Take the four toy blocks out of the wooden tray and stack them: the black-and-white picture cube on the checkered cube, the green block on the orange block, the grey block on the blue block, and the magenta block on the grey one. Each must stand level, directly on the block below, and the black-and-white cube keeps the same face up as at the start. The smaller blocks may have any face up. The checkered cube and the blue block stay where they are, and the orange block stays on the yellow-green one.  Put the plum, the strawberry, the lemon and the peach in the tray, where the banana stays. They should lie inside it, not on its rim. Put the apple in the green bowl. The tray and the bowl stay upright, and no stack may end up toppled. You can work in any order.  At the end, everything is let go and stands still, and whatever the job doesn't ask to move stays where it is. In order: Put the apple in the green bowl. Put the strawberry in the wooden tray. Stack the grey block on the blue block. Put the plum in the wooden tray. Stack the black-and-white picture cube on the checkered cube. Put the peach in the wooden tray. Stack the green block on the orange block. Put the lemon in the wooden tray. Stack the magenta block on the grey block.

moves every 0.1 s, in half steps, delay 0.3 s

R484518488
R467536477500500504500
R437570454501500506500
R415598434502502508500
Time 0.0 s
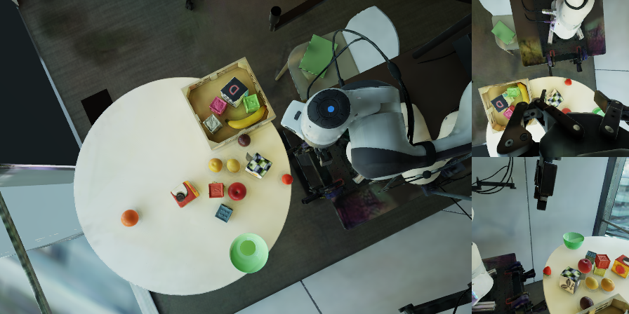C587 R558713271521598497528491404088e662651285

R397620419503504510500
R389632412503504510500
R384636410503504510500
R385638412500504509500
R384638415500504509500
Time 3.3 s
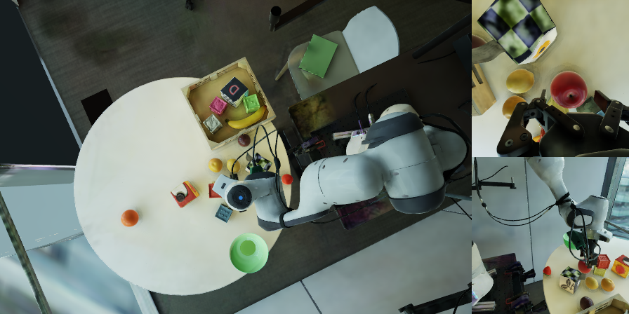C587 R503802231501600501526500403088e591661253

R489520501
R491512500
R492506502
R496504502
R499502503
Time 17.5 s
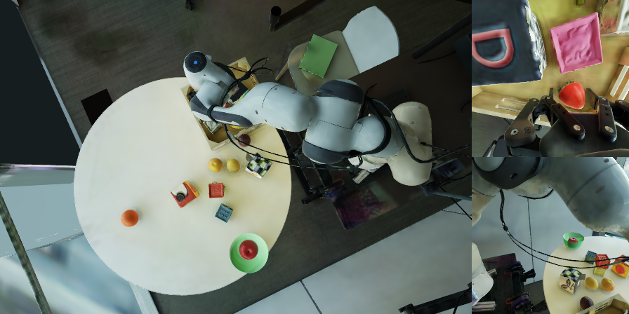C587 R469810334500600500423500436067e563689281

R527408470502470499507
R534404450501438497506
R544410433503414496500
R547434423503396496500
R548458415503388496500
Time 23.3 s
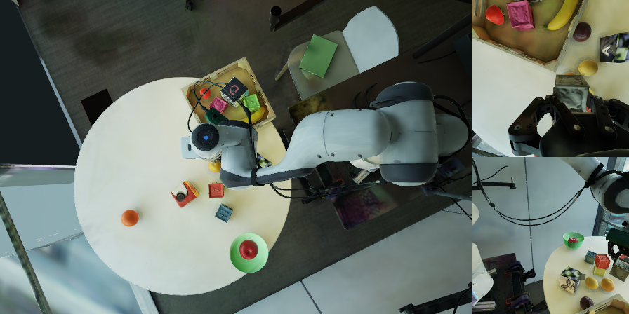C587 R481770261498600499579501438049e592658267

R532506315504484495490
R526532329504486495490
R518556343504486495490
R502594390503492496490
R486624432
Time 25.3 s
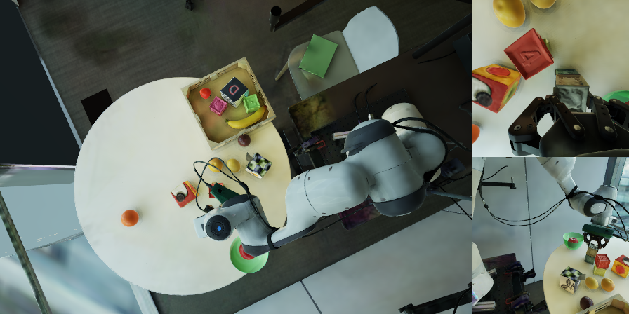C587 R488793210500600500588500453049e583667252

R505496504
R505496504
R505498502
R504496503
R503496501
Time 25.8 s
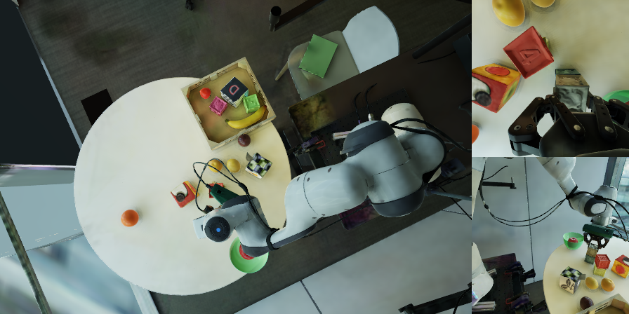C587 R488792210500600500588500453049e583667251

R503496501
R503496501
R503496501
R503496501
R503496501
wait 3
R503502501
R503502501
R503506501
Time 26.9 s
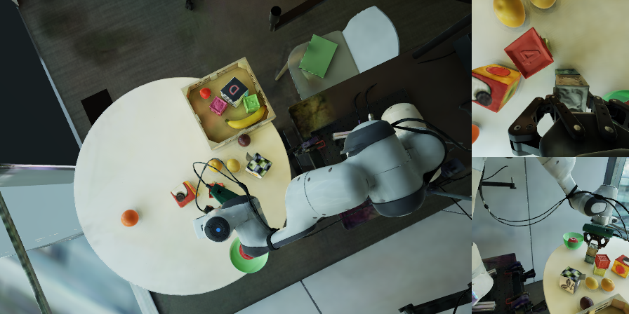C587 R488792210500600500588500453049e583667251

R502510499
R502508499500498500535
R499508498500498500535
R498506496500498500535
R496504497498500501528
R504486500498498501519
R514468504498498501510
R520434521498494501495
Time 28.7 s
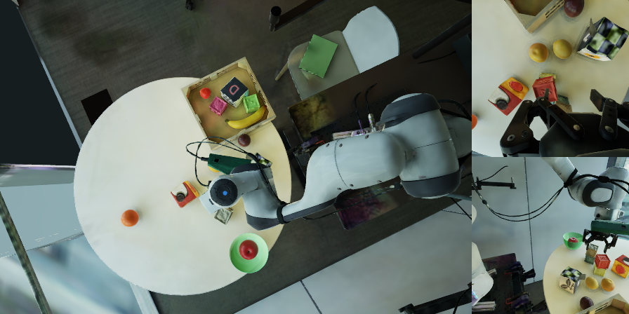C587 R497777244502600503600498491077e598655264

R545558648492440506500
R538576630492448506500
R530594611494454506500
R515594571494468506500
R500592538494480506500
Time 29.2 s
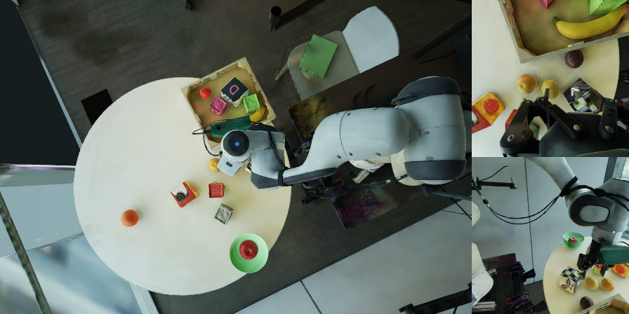C587 R506785272503600502597496526077e601653270

R486566512495490507500
R479540500497496506500
R478520496497498506500
R478508496497500506500
R478504496497500506500
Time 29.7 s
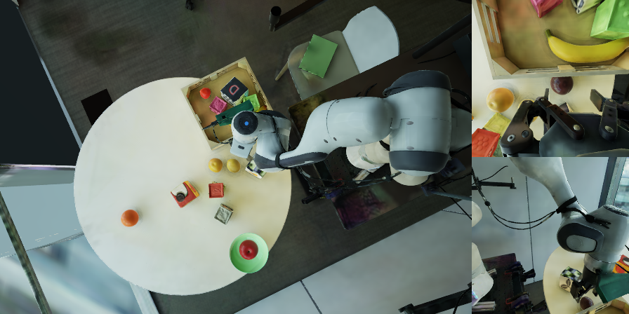C587 R512799285503600501590497543077e596655274

R478506496497500506500
R482506496
R486506499
R490506498
R493504499
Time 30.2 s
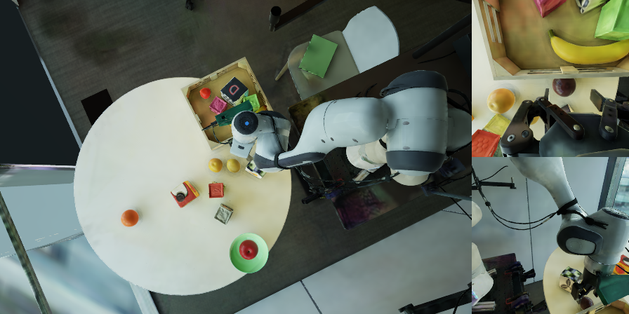C587 R510799285500600501590499543077e595656274

R497502499
hold
hold
hold
hold
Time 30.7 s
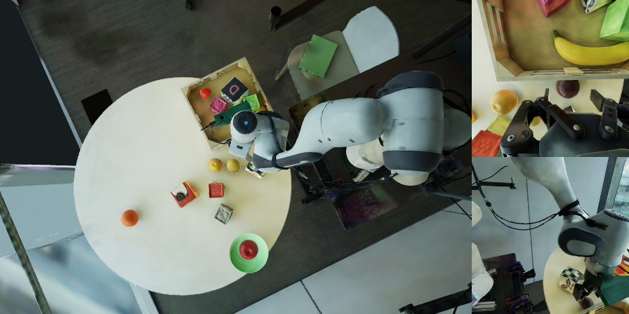C587 R509800284500600500590500543077e593657274

R498518501
R496538502
R496552502
R496560502
R496552502
R496542500
R496530500
R496522500
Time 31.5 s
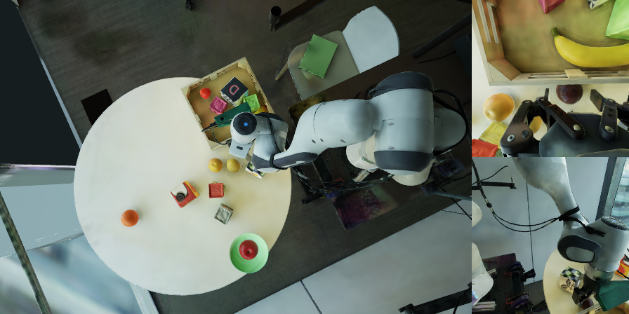C587 R509807284500600500590500543077e590659275

R496512502
R496506502
R501502502
R503502501
R505502502500500500460
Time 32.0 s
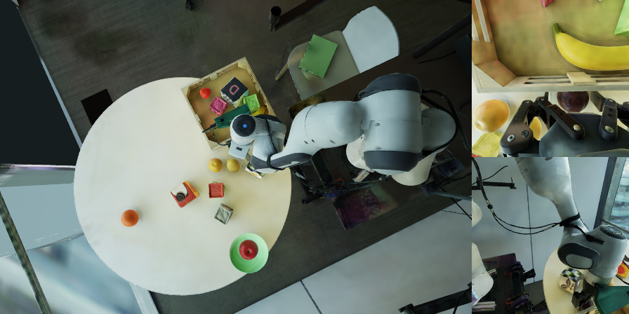C587 R509812284500600500590500543077e586662275

R505502502500500500460
R505502502500500500460
R507502501500500500460
R521484493500500500460
R536468483500500500460
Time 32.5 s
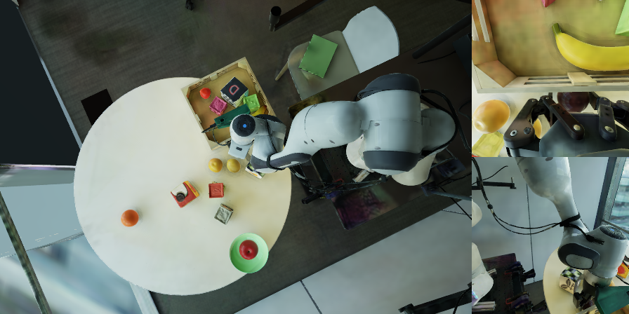C587 R509812284500600500590500543056e586662275

R533428485500504500460
R526390489500508500460
R504370503500526500490
R486364512499544498490
R461394528501568497490
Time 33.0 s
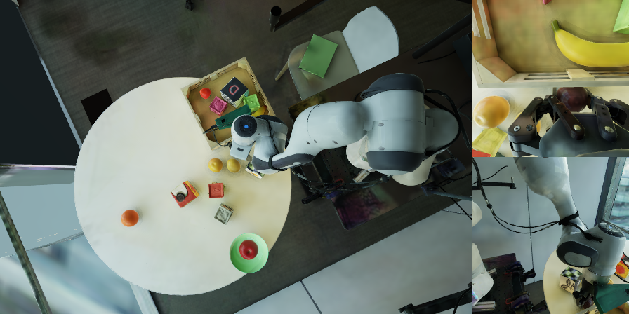C587 R509808283499600500590501543051e589660275

R434426538500584496490
R414468544500596496490
R400500547499602494490
R389534551500602491490
R382556552500602491490
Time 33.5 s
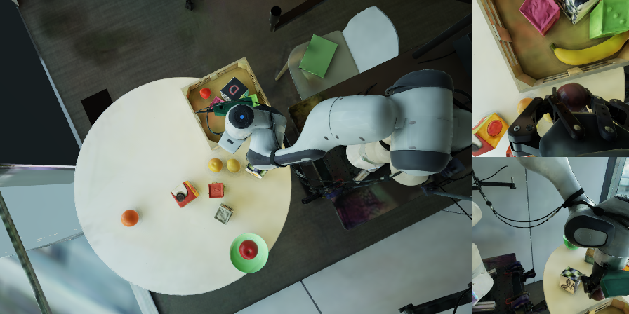C587 R502790287497600500599503512051e596655274

R398586543500584491490
R418606533501566493490
R451604519502542492490
R474594511503524494490
R483558507504514498490
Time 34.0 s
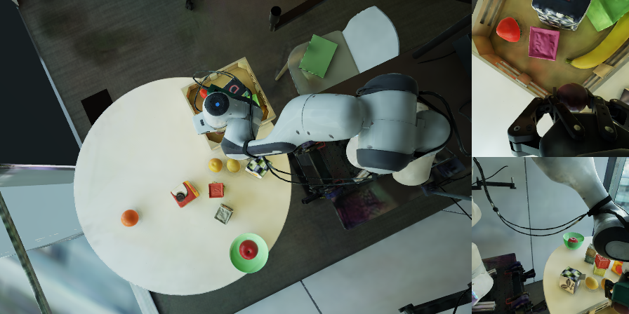C587 R483797296498600499588501452051e582666275

R489526506503508501490
R491502505503506501490
R491492505503506501490
R493490504503506501490
R497492504502506499490
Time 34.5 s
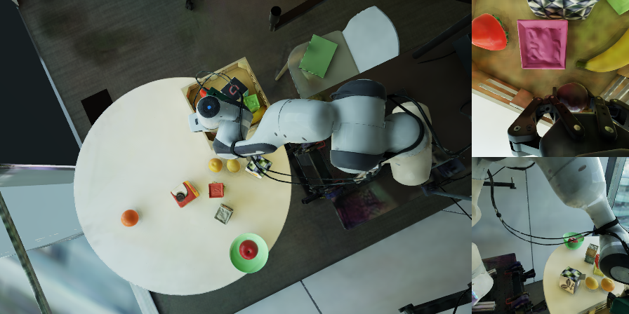C587 R481810297500600499584499445051e573674276

R499496503
R502496504
R503498501
R504498500
R504500500
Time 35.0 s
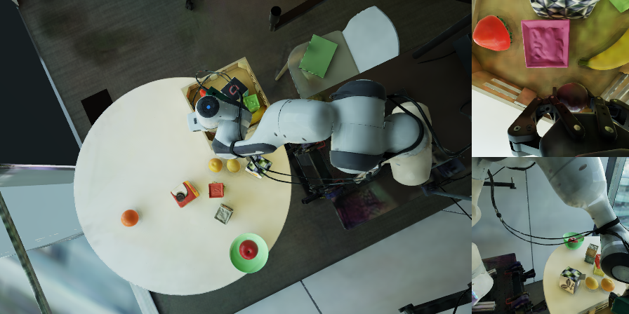C587 R479809297499600500582500443051e572674276

R504500500
R504500500
hold
hold
hold
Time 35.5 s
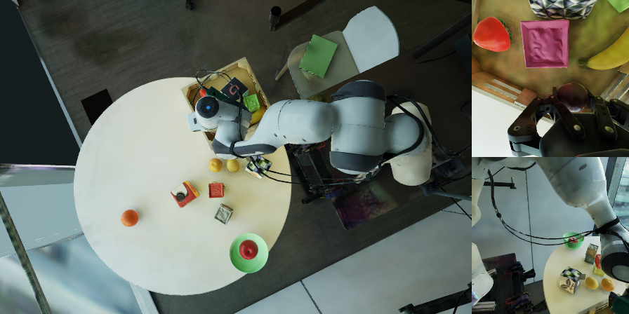C587 R480809297500600500582500443051e572674275

hold
R501502502502500499522
R501506502502500499522
R501506502502500499522
R499506503501500502516
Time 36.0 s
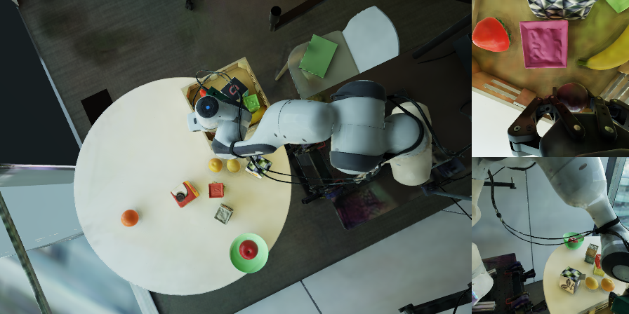C587 R480809297500600500582499443051e572674275

R507488501501500502507
R515472499
R523436506
R530402513
R550384550502508499514
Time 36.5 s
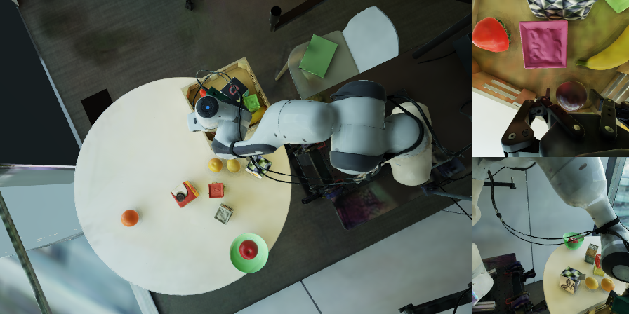C587 R480809297500600500582500443073e574673275

R568380584500514500514
R586404622500518500512
R594432645500522500500
R596468646500520500500
R592496637497516499500
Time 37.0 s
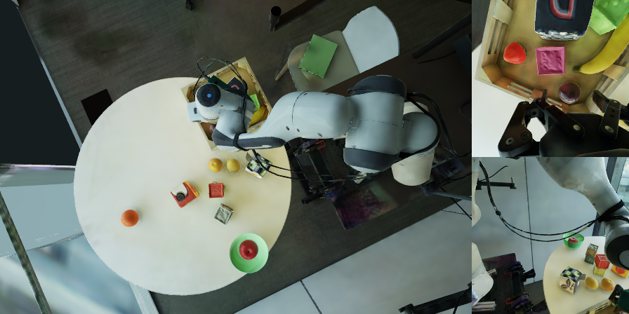C587 R484791308500600501578500438088e581666277

R572524591497510499500
R549540553
R524534515
R505526497
R494518494499498507500
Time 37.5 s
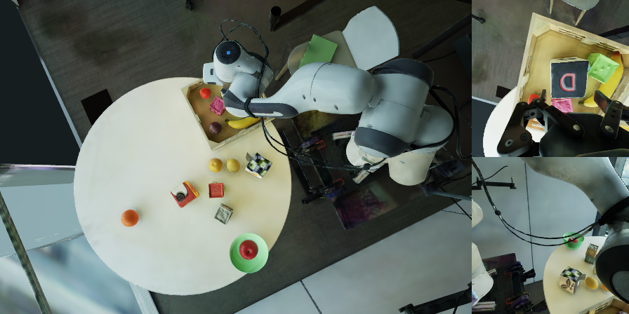C587 R499789333502600501570499428088e587662284

R493512495499498507500
R495510496499498507500
R498506496
hold
hold
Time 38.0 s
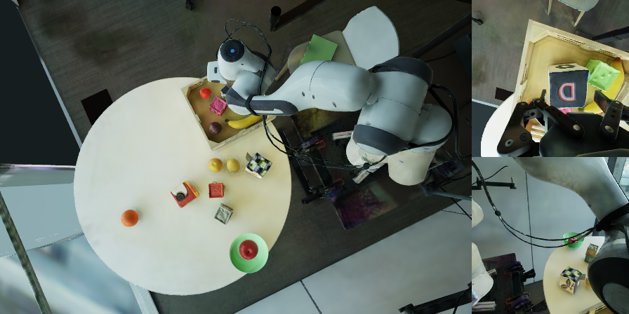C587 R500791333502600500570499428088e587663285

hold
hold
hold
hold
hold
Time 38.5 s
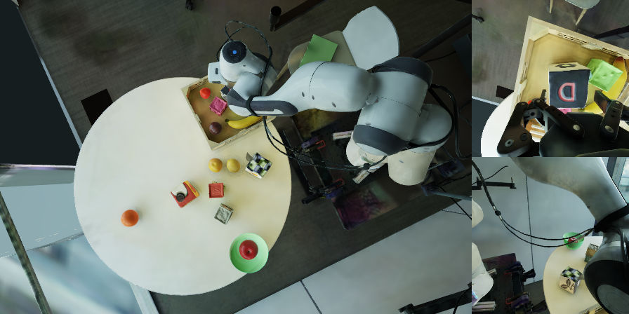C587 R500792333500600500570500429088e587663285

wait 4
R498512501
R496528502
R495536503
R496542505
R497542506
R497538506
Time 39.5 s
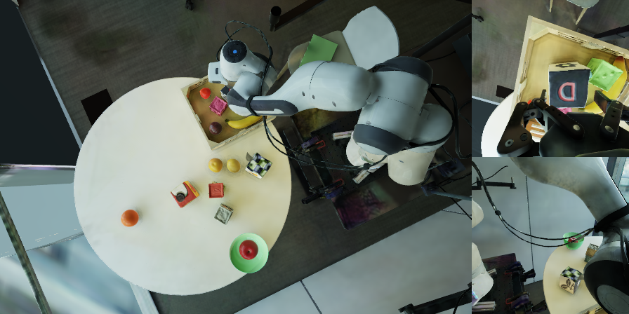C587 R499793333499600500570500429088e586663285

R496530505
R496522505
R497516504
R499514503
R501512502502498499460
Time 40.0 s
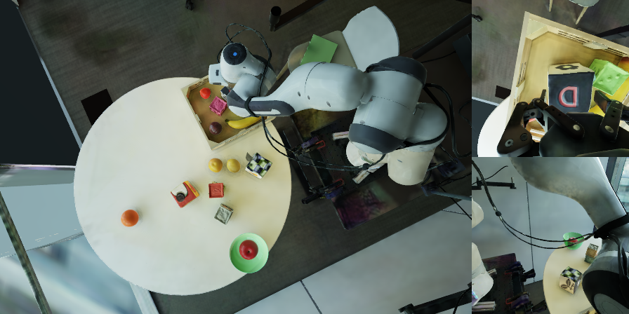C587 R500797333500600500570500429088e584664285

R501510502502498499460
R500506500502500499460
R502506499501500497460
R507488501499500498460
R513470502499500498460
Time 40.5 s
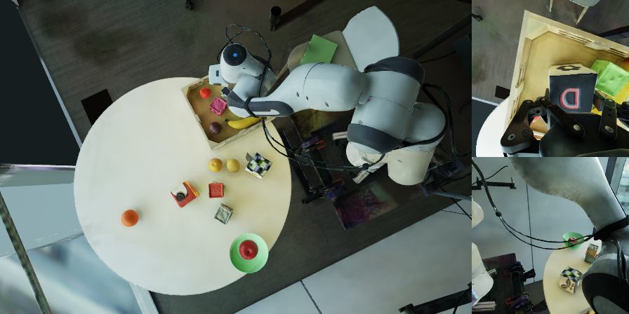C587 R500798333500600500571500429069e584665286

R516430496499500498460
R519392490
R531364452501498497490
R542350418500496496490
R559364369502496495490
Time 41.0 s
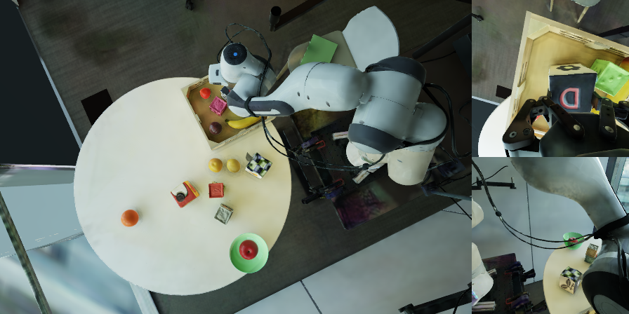C587 R499794333499600500571501429069e587662284

R570384335502494495490
R582412315502494495490
R589432307502494495490
R595450308502494495490
R596460315503496496490
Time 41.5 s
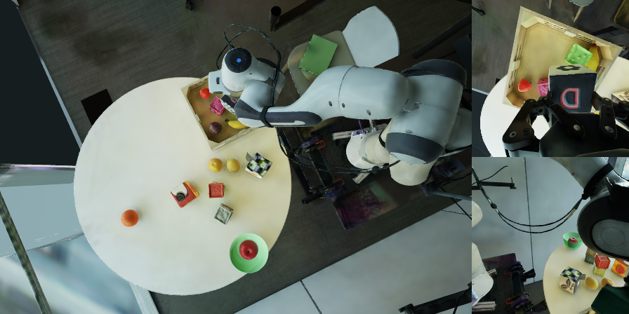C587 R502772312498600499574501433069e603653278

R596476319503496496490
R595488322505496497490
R585516345505496497490
R574542367506496499490
R551556418
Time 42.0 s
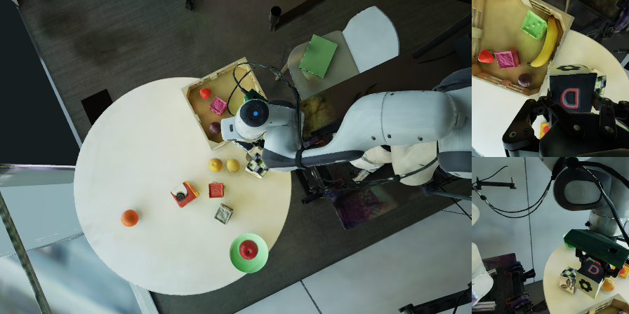C587 R513767278499600498578499437069e618647273

R533564460
R516544491
R506526506
R499510507
R498500505
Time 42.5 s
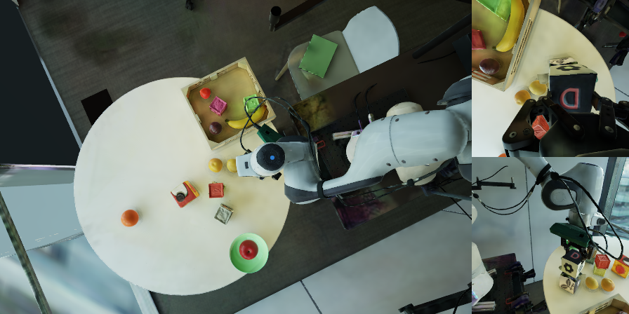C587 R524775256501600499580499440069e623646270

R498498505
R498498505
R498498505
R500498504
hold
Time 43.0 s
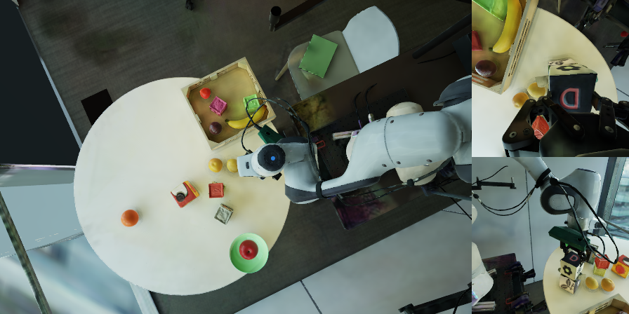C587 R524778256500600499579499439069e622647269

hold
hold
hold
R500500500
R500504500
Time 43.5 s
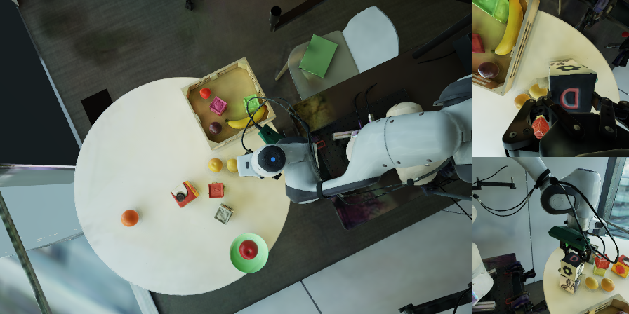C587 R524778257500600500579500439069e622647269

R500504500500500500519
R500504500500500500519
R500504500500500500519
R500504500500500500513
R512488501
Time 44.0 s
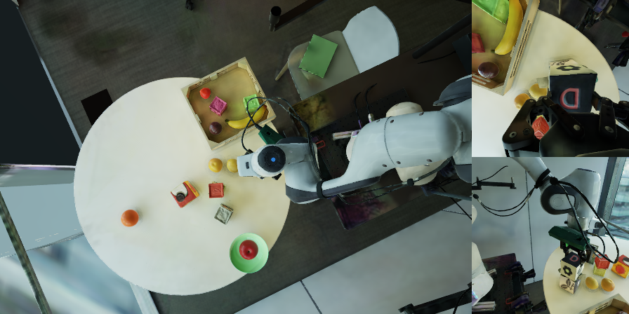C587 R524778257500600500579500439072e622647269

R525474500
R516438500
R510404502
R475398504499504498500
R441402504499506498500
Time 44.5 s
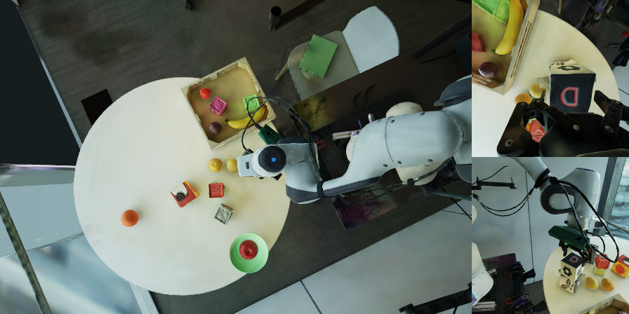C587 R524776256499600501579501439088e623646270

R392452506500510496500
R352500507501512493500
R329558508500512491500
R315602506501512488500
R329640503499512489500
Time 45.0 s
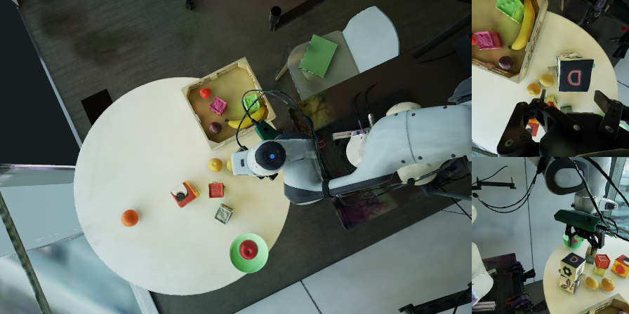C587 R513760257495600500576504436088e622648270

R342662498498510492500
R379670495496508493500
R411666495495506496500
R442634493494506497500
R464604492494504497500
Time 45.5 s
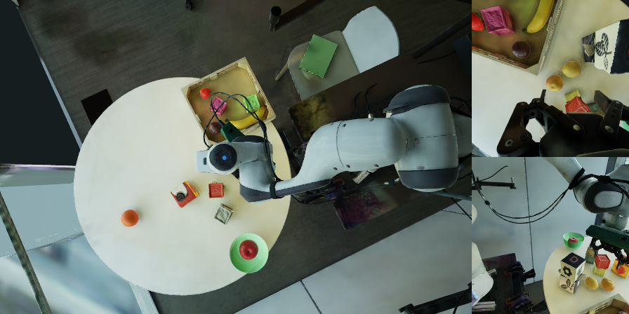C587 R487781259499600503573503431088e595657266

R475558491493504499500
R481526490493504499500
R485508490493504499500
R490502490493502499500
R493504490493502499500
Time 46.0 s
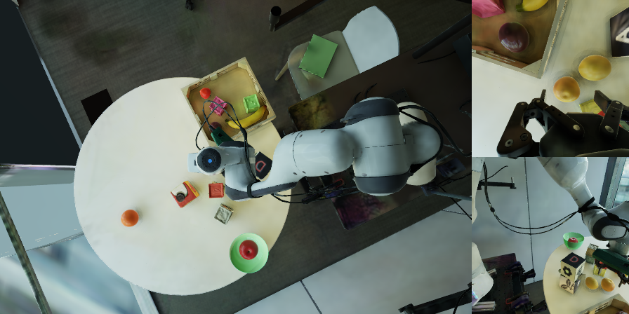C587 R481800260500600504572503431088e580667263

R495506491492502498500
R496506493494502497500
R498506496
R499506498
R502504499
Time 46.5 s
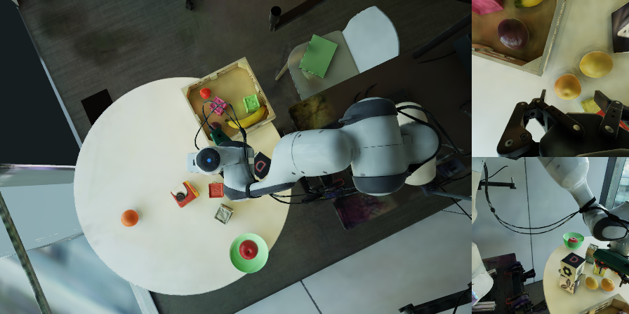C587 R480800259499600502570502429088e579668263

hold
R504498498
R504496500
R503496501
hold
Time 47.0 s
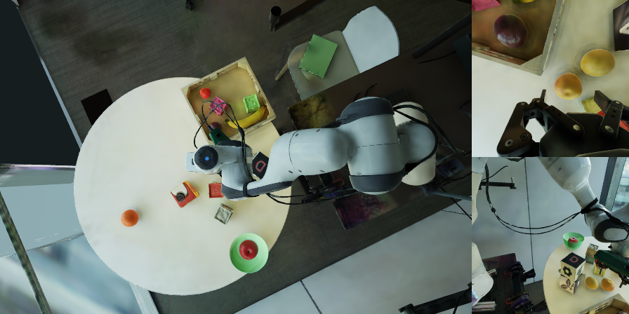C587 R480801259501600500571500429088e578669264

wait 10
R498518501
R496538500
R496552500
R496564500
R490562498
R486556499
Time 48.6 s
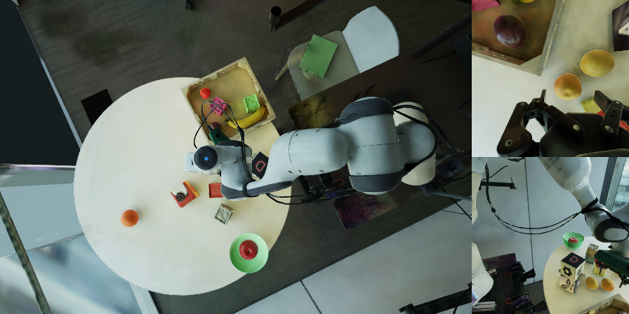C587 R481802259502600500571499430088e577670264

R482546496499500507500
R482538496499500507500
R481528494498500505500
R484522495
R486516494
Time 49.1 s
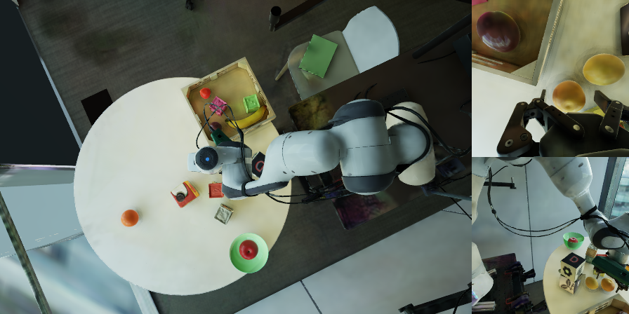C587 R481809259503600501571499429088e575673264

R488516495498498505500
R488516495498498505460
R488516495498500505460
R488516495498500505460
R491516496498500505460
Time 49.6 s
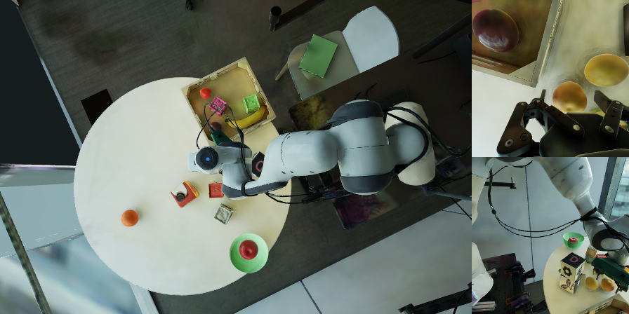C587 R482810259503600501571499430086e574673263

R497498495498500505460
R506482494498500505460
R512446501498500505460
R514410506500502504460
R519386540499510503460
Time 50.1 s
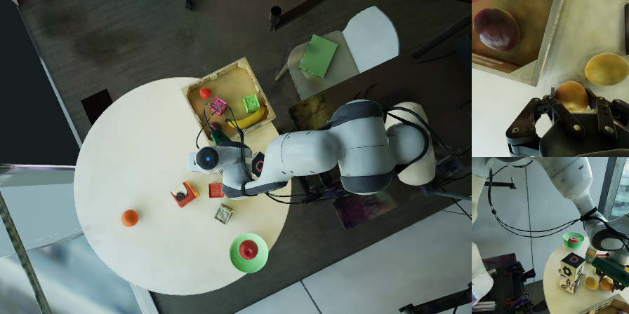C587 R481810259502600501571499429057e575672264

R530376573500516500490
R537396621500526500490
R542418650499534498490
R547450668499538498490
R547470672499540498490
